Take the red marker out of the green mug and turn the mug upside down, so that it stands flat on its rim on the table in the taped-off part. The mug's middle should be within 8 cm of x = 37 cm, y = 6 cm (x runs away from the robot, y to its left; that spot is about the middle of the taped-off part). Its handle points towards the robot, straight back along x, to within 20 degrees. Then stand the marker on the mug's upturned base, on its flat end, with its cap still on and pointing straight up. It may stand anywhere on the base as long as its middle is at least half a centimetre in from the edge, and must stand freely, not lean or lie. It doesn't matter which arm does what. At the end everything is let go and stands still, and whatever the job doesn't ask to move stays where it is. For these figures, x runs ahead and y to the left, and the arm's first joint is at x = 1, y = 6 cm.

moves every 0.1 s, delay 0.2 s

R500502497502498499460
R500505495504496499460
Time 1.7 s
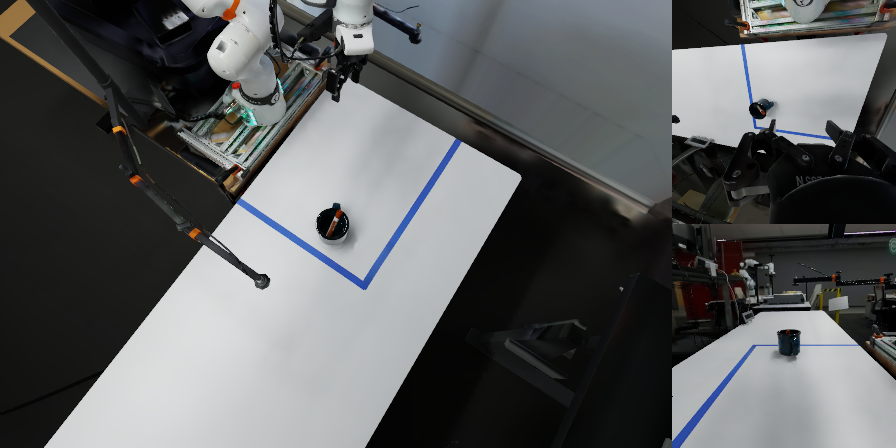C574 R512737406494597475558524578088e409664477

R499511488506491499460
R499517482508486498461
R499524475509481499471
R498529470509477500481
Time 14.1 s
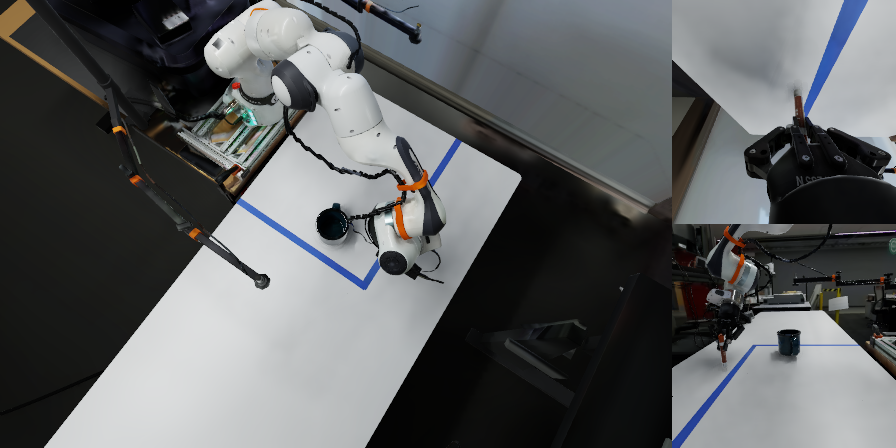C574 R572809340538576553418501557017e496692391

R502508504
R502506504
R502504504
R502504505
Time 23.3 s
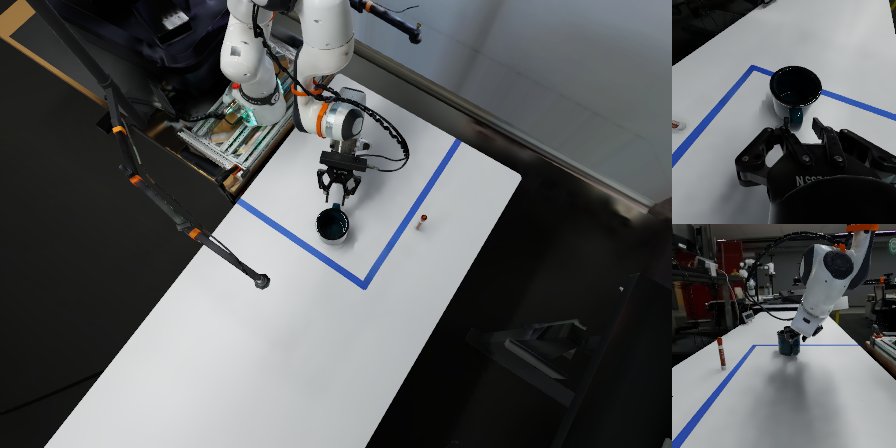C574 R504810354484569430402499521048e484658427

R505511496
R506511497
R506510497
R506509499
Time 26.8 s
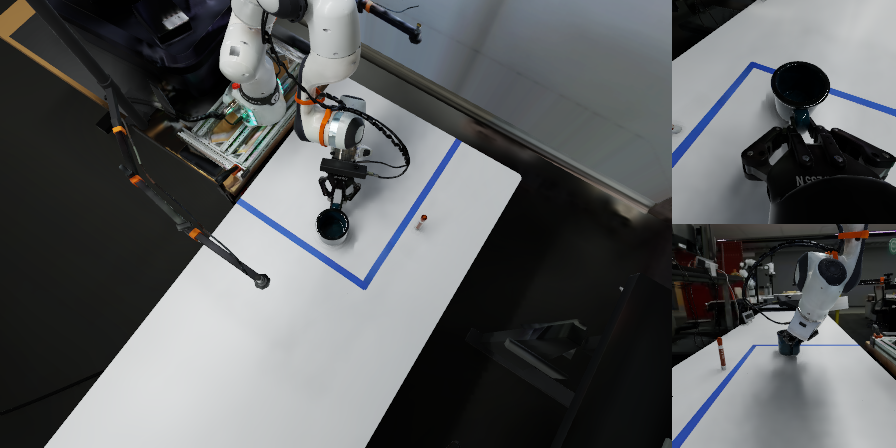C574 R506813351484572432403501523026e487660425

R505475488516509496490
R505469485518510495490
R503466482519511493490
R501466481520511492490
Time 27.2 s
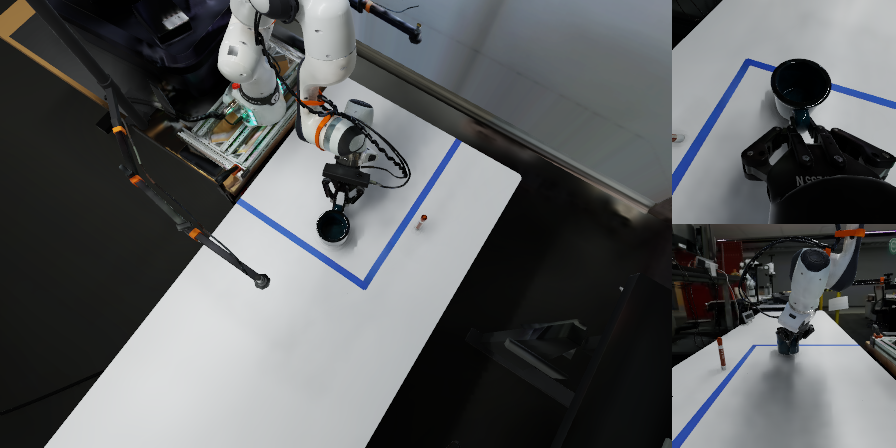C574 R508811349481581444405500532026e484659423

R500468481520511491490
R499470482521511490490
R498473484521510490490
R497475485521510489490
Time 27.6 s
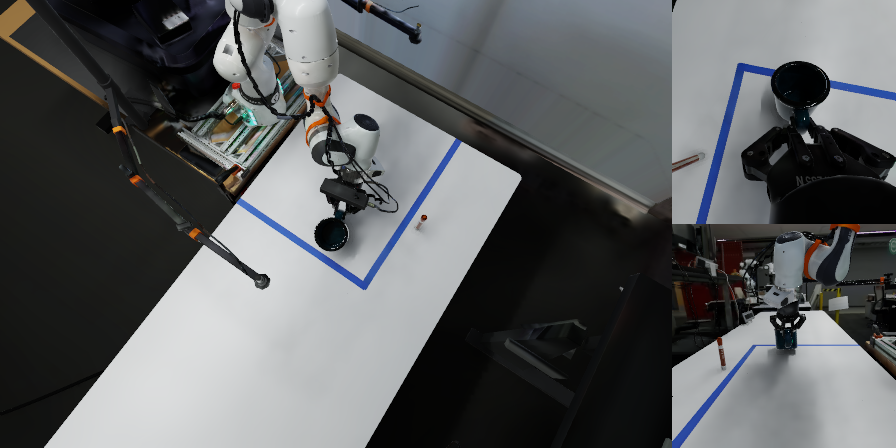C574 R508804341483593468412501548026e475656419

R495475486521510489490
R493475487521510488490
R497473493521510487490
R501471498520510486490
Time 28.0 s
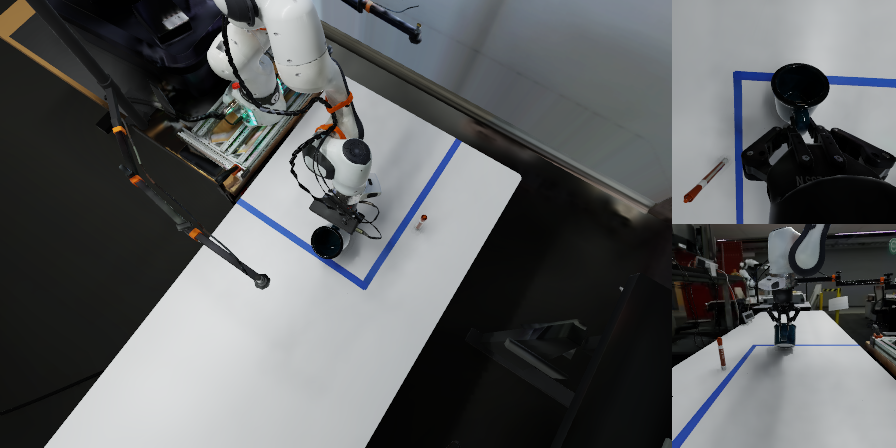C574 R506800334491599485419501559026e471655417

R516471513520510485490
R529470526519509484490
R538473539517507485490
R542476546514505486490
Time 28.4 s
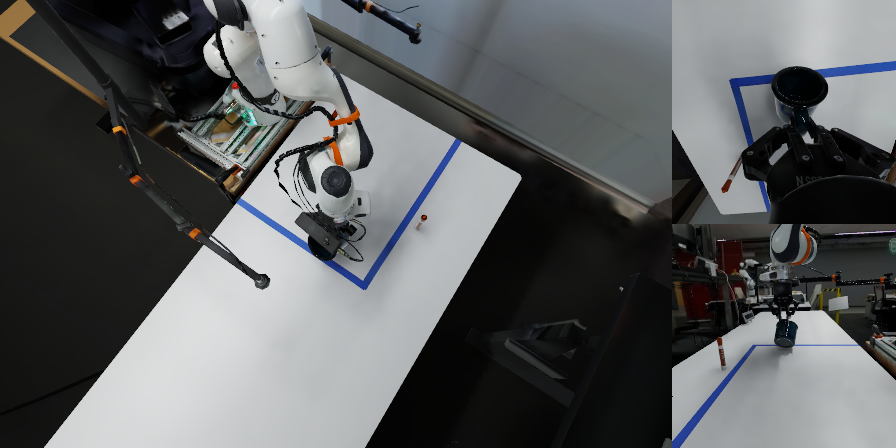C574 R507796333503600503429500570026e468655415

R542477549513504487490
R531480541510502490490
R528481542509502490490
R528482544508503490490
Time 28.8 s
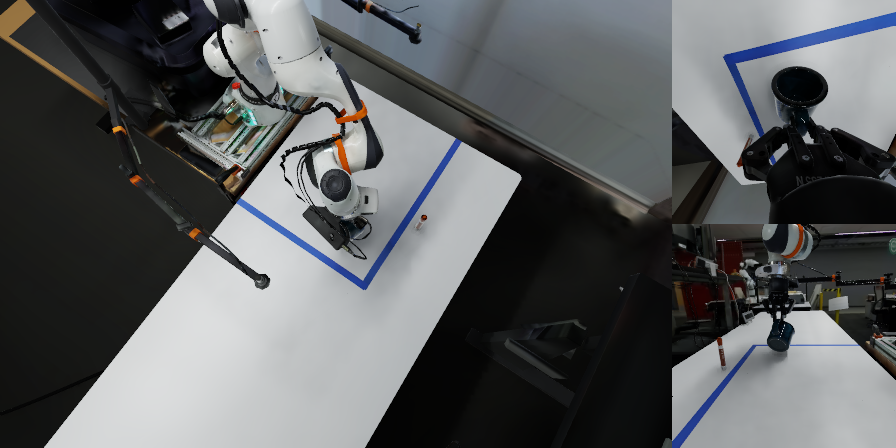C574 R518793342514598513434500575026e468655416

R532482550509504489490
R526482545508502491490
R527483546508502490490
R528484548508503490490
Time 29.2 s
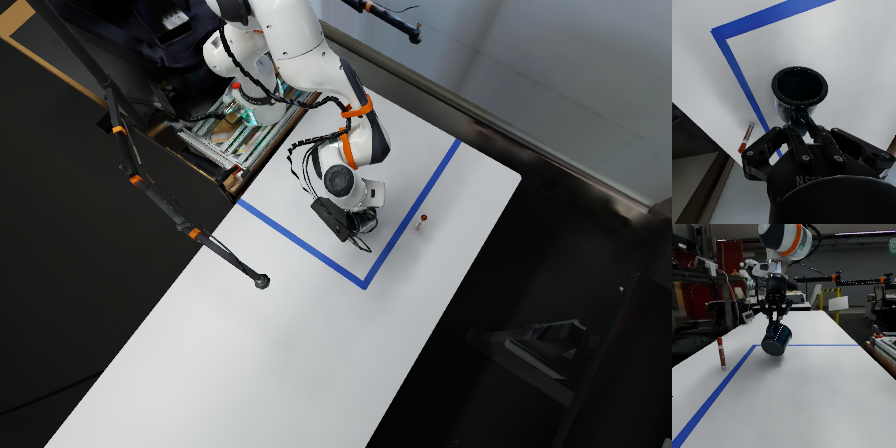C574 R526793349522596518438500578026e468654417

R531484552508504489490
R525484545506502490490
R525485545506502489490
R526487545506503488490
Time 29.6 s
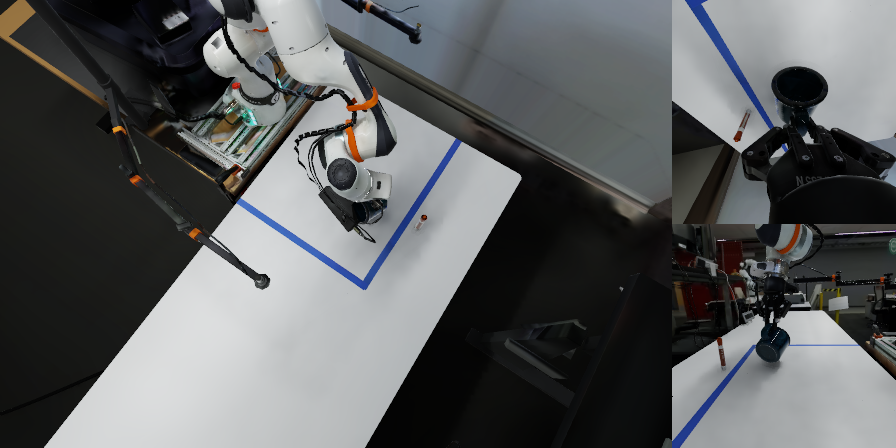C574 R534793359529593523442498582026e469654419

R528488547506504487490
R522488540504503489490
R520489538504503489490
R517489534504504489490
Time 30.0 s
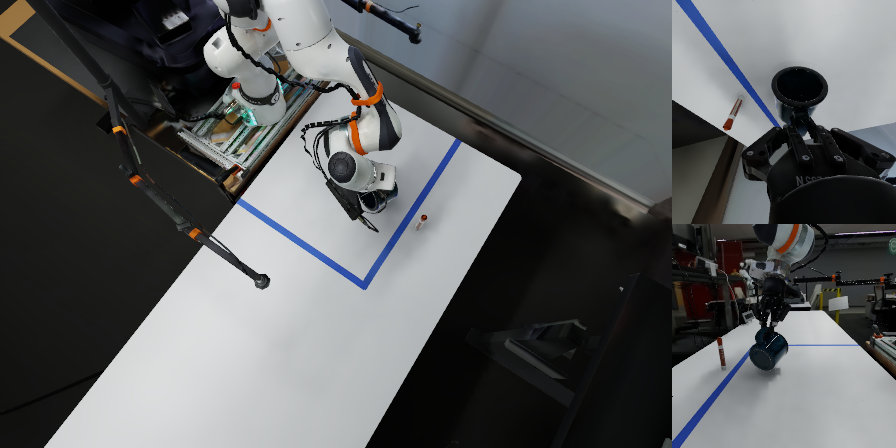C574 R542794368538589526447498585026e469654421

R515488532504504488490
R513489530503503489490
R512488527502502490490
R510488522501501492490
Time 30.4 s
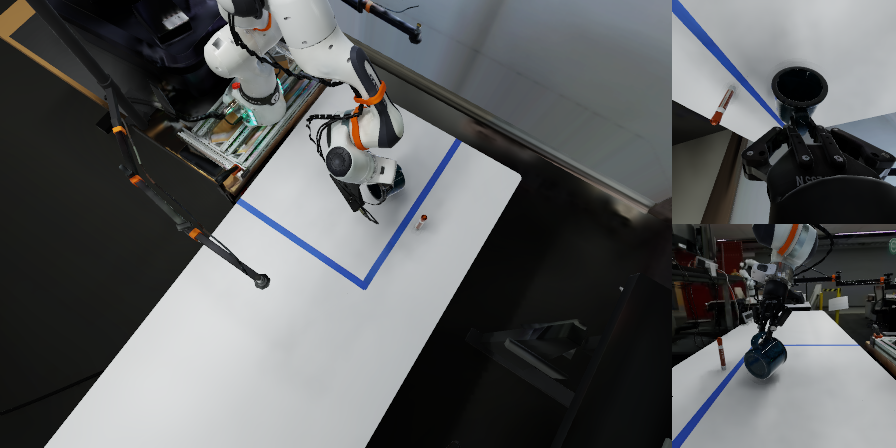C574 R546795375546584528451497587026e470654422

R508488520501501492490
R507488519502502491490
R507489519502502490490
R507490520502502490490
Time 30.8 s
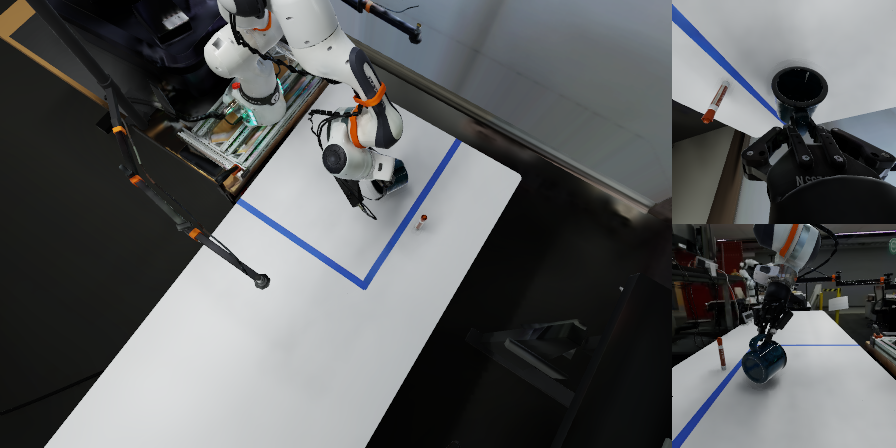C574 R548795378551581528454498589026e470654422

R507490519502502490490
R507490518502501491490
R506489516502500492490
R506487514502499493490
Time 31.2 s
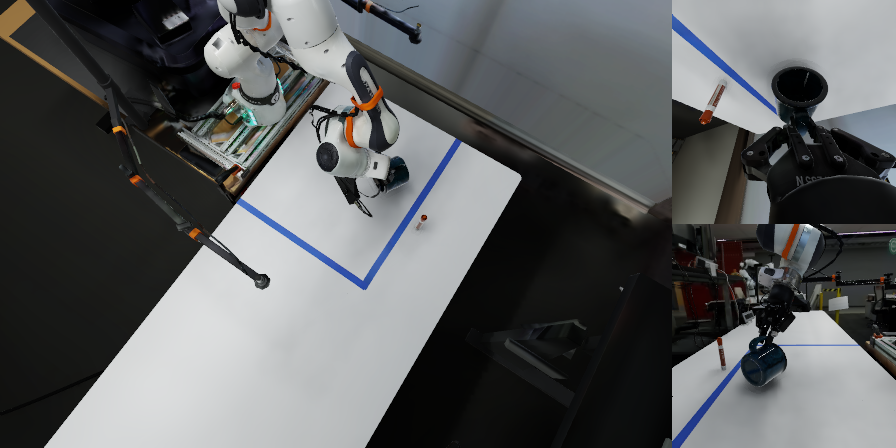C574 R549796380556578527458498591026e471654422

R507486513501498494490
R507486512501498494490
R507485512501498494490
R507485512501498494490
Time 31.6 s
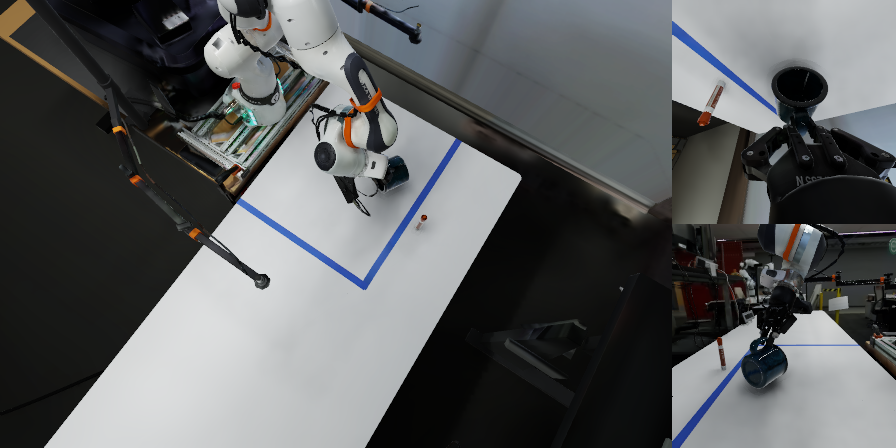C574 R549797381557578527459498591026e471654422

R506486511501498494490
R503488508500499496490
R500491506
R499494503
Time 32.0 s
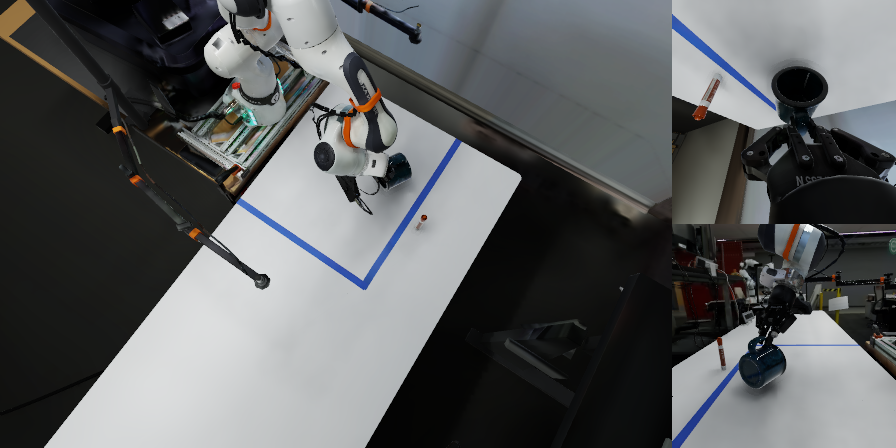C574 R550794383560575529457499590026e470653423

R498497501
hold
R499502498
R500502498
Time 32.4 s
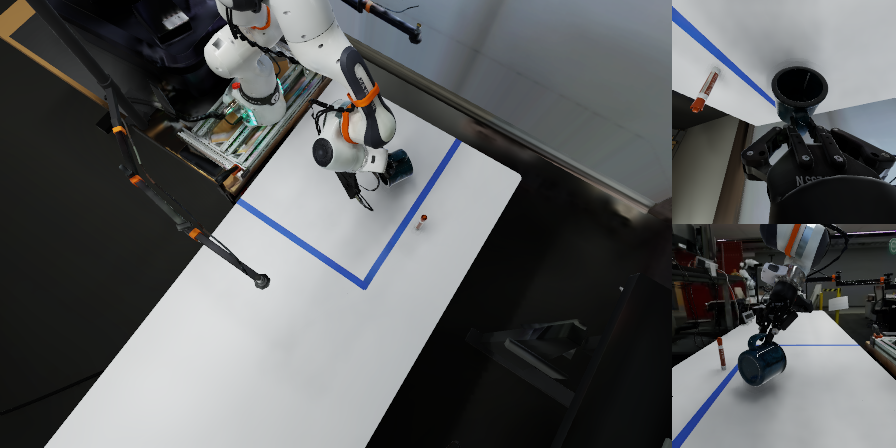C574 R550792384560574528457501590026e469652424

R501502499
R501502499
R501502499
R501502499
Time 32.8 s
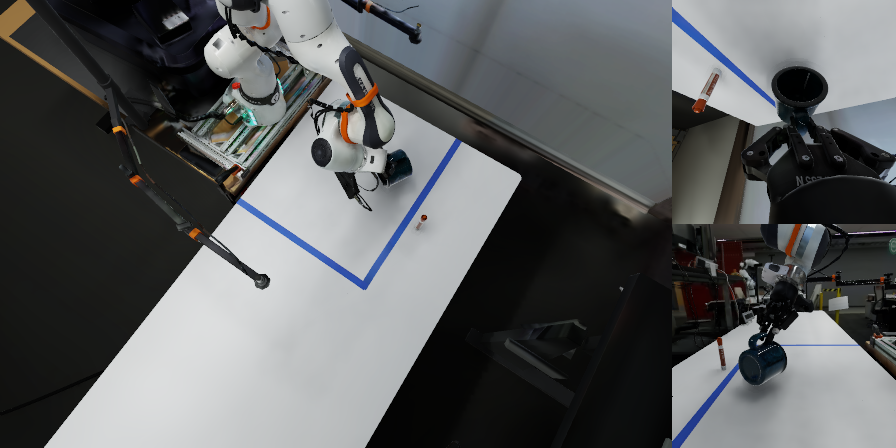C574 R550793384560575528457500590026e469652425

R501502499
R501502499
R501505499500500502490
R501507499499500503490
R501511499498500506490
R501515497496500508490
R501518496496500509490
R501519495496500508490
R501516495497500506490
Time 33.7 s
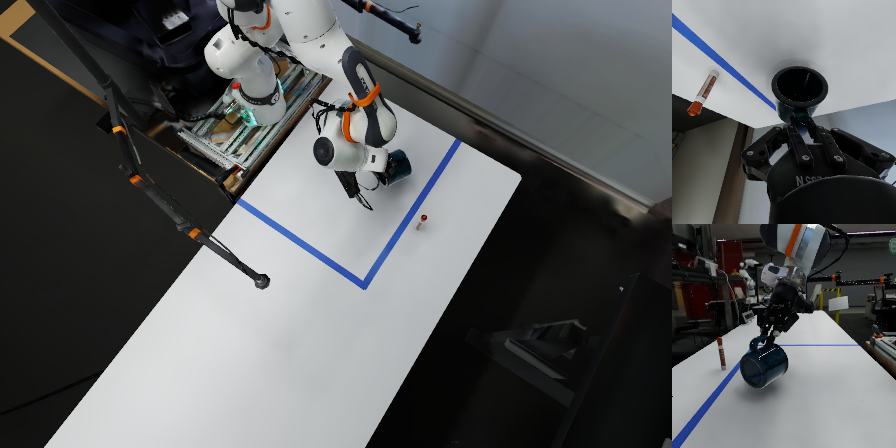C574 R550795385558577528457500590026e470653424

R501514494497501505490
R502510494498501504490
R503506494498501503490
R503504494498501503490
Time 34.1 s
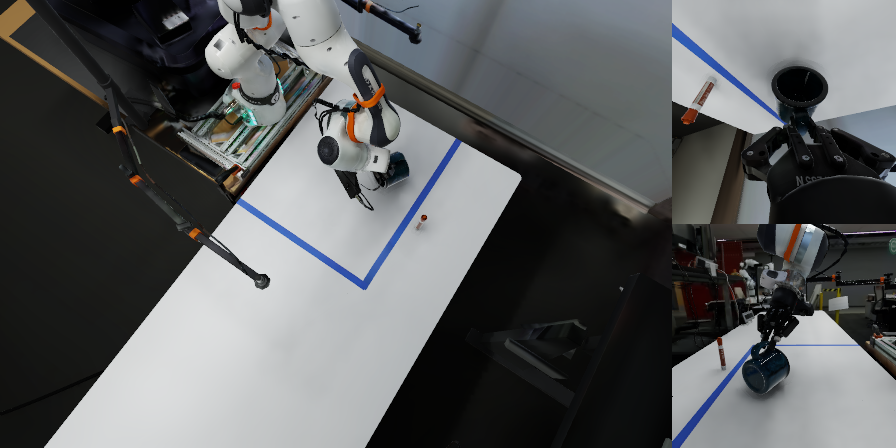C574 R549799385555579527457499590026e472654423

R503503494498501502490
R502503495498501503514
R502503495498501503509
R502503496498500502510
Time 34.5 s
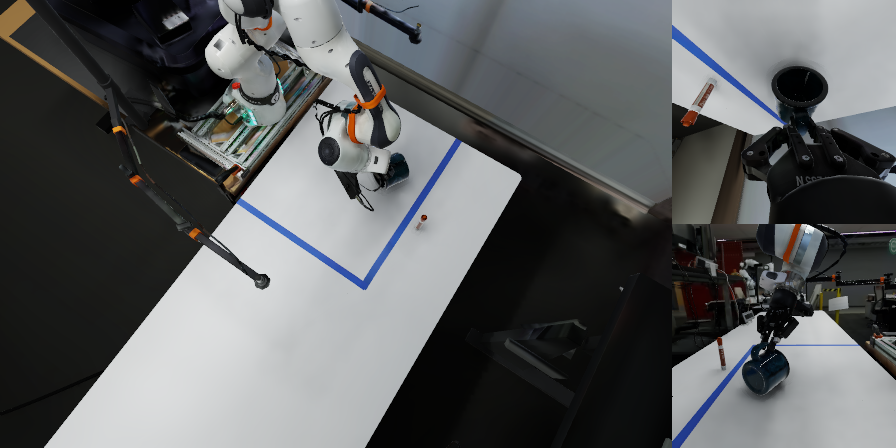C574 R549799384555579527457499590026e473654423

R499504498
R496506500
R494506500
R495505500
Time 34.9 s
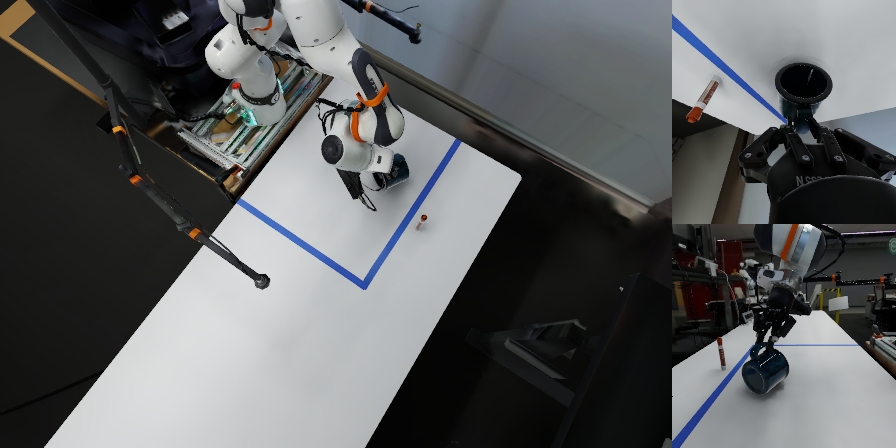C574 R551798383554580525457501590036e473654423

R496504501
R497502501
R498501501
hold
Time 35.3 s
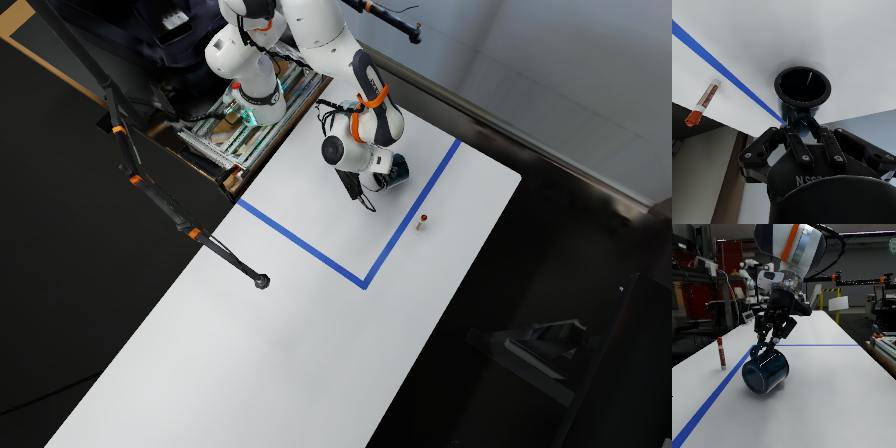C574 R550800383553581525457500590036e473654422

R500498501499500502500
R500497501498500504500
R500495501496500508500
R501493502494500511500
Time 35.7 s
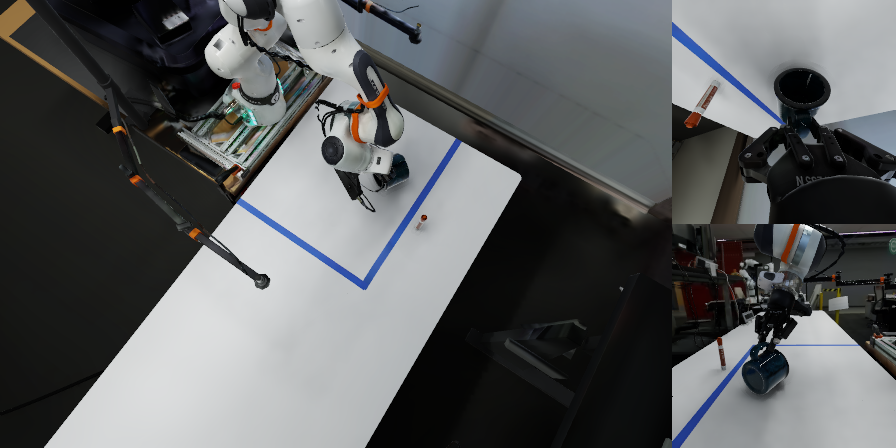C574 R550800383552582525457500590036e473654422

R503491502492501515500
R505490504491501517500
R505491505490501519500
R503493505489501519500
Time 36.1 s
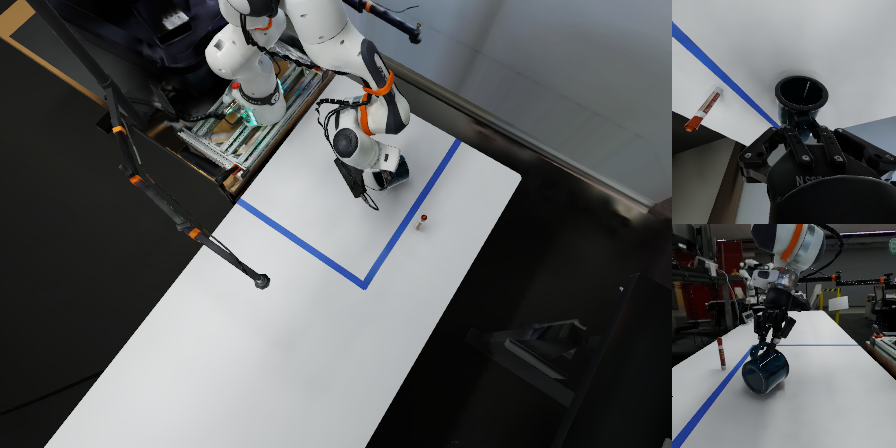C574 R549800382538590520456499590036e474654424

R500494504489502519500
R498496502489502520500
R496496501489503520500
R497496500490503520500
